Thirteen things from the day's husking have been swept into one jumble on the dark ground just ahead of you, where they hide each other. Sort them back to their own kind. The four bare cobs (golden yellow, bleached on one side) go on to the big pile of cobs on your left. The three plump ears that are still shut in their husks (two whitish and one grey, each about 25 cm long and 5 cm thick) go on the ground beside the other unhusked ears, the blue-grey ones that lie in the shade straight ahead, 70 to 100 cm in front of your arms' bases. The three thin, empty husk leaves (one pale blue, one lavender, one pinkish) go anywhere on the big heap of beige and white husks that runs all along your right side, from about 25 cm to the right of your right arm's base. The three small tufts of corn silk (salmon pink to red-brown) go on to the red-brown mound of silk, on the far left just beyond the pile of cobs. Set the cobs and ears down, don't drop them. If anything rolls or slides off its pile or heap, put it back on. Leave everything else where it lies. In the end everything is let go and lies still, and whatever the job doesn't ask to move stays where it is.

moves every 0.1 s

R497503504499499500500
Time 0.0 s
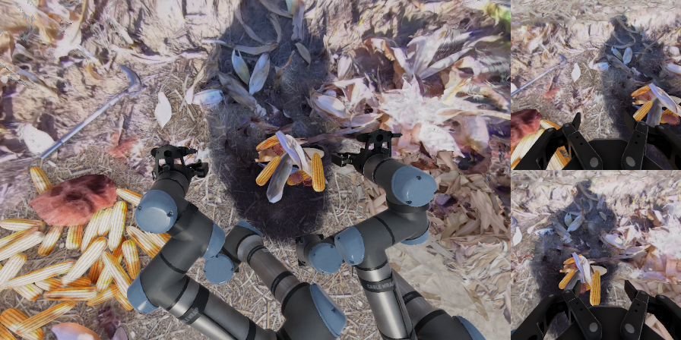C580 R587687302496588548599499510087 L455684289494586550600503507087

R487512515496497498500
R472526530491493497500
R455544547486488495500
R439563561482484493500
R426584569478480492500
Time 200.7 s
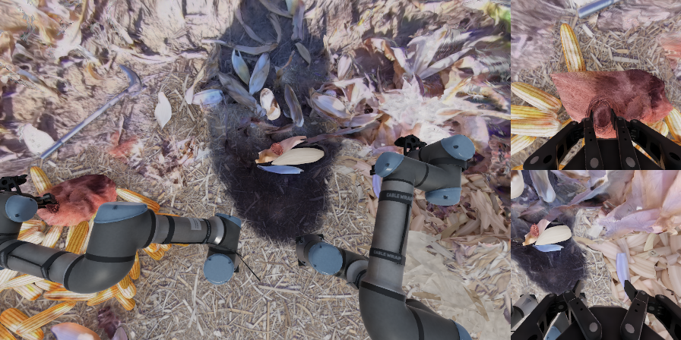C580 R636727288485598491599514491087 L297758257500600500590500543038

L500502500500500500522
L500501500500500500517
hold
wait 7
L500494501
L500488500
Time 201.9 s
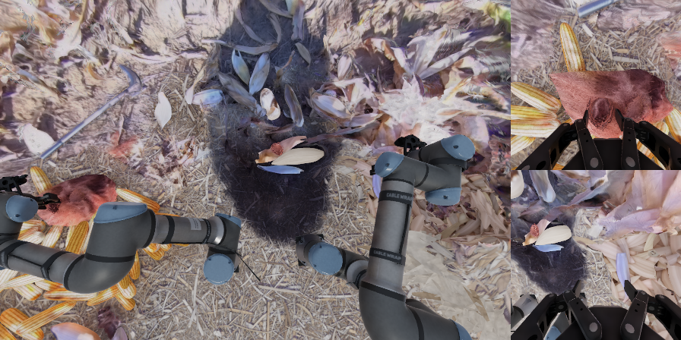C580 R636727288485598491599514491087 L297759257500600500590500543058

L500482500
L500476500
L500473500
L500473500
L500473501500500500516
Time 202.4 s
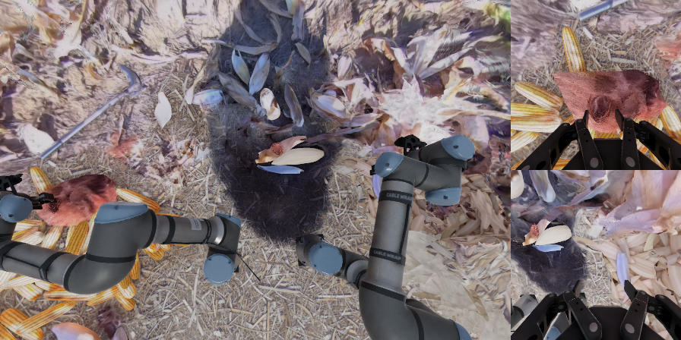C580 R636727288485598491599514491087 L297753257500600500590499543058

L499473501500500500516
L499472501500500500516
L499472500500500501515
L500471500
L500471500
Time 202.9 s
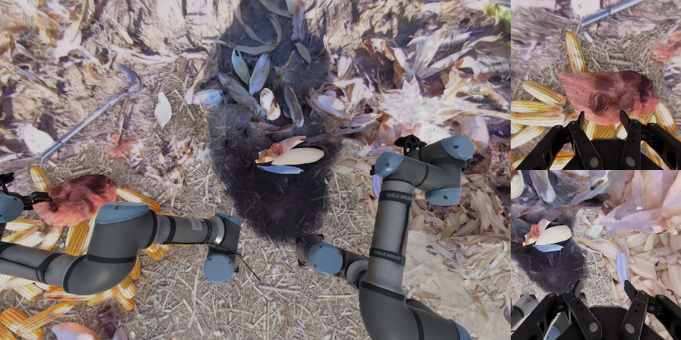C580 R636727288485598491599514491087 L297746257501600500590499543073

L500476500
L500482500
L500488500
L500492500
L500495500
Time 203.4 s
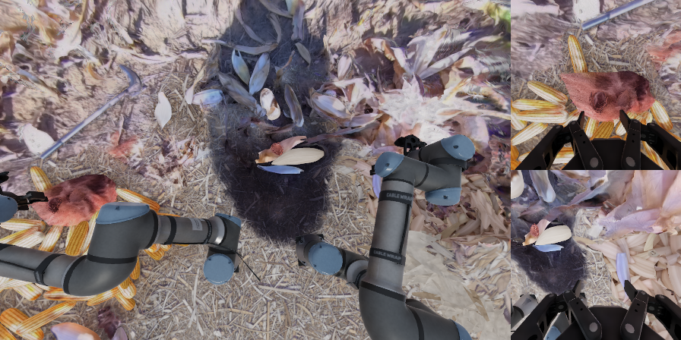C580 R636727288485598491599514491087 L297742257500600500590500543073

L500496500
L500498500
hold
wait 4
L502501506
L511502522
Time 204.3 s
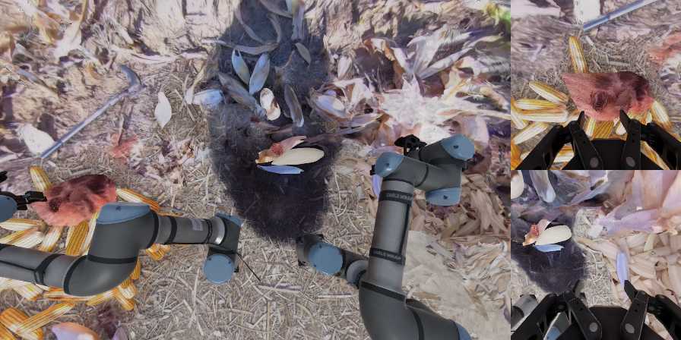C580 R636727288485598491599514491087 L297741258500600500590500543073

L525503547501500499500
L544504577
L567504607502500498500
L558503591
L579504610502501498500
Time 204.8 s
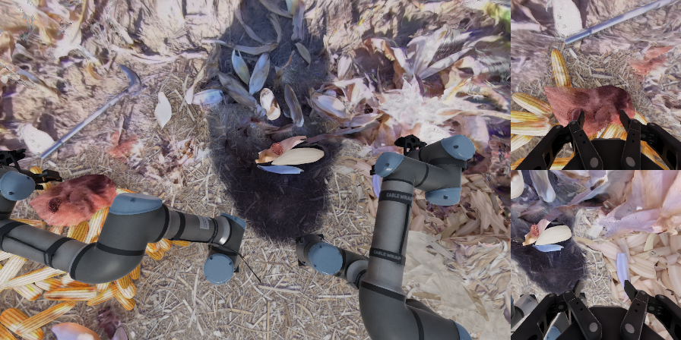C580 R636727288485598491599514491087 L310742280501600501590499543073

L561503581
L587505603502501497500
L570504578
L602505601501500497500
L582504577
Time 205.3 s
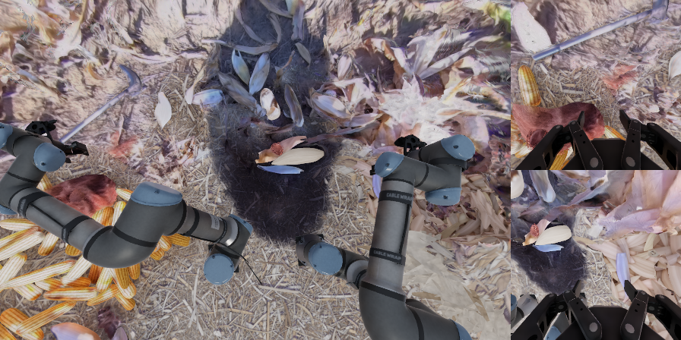C580 R636727288485598491599514491087 L333743308503600503591496542073

L618506597501500497500
L595505574
L633507590501501496500
L606505567501501497500
L646507578500501496500
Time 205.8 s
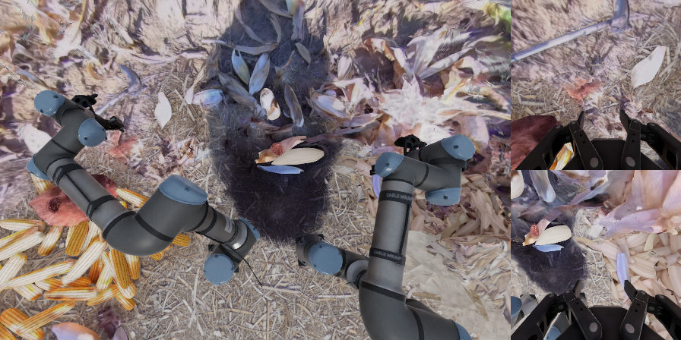C580 R636727288485598491599514491087 L366745333506600504591493541073

L615505557500501497500
L656507563499501496500
L622506546500501497500
L662508546499501496500
L626506532499500496500
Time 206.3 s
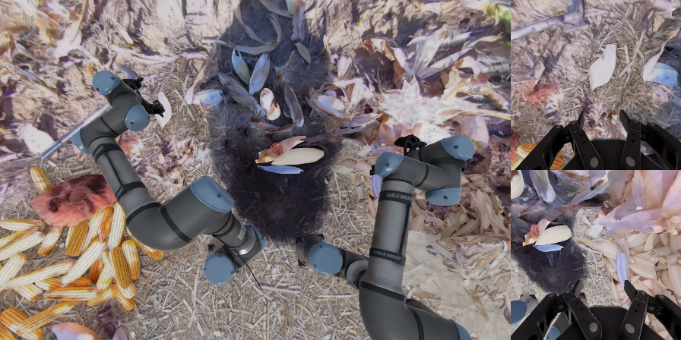C580 R636727288485598491599514491087 L407746351509599503591490541073

L663508528498500495500
L626506518498500496500
L660508511497501496500
L623506505498501497500
L654508494497501497500
